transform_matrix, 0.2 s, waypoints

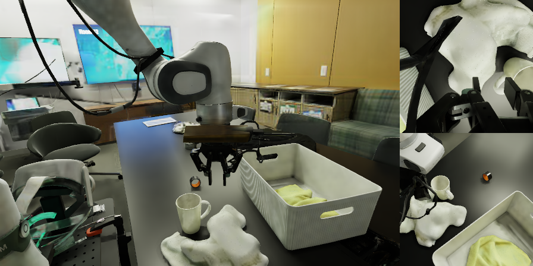R 485 -1 217, 1 0 -100, -85 53 -1, 36. Camera 278 -429 508, 34 89 -30, 93 -37 -6
matrix: -0.531 -0.847 0.006 0.485 -0.848 0.531 -0.002 -0.001 -0.002 -0.006 -1.000 0.217; gripper: 0.036

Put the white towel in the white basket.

matrix: -0.527 -0.850 0.001 0.484 -0.850 0.527 -0.002 0.000 0.001 -0.002 -1.000 0.176
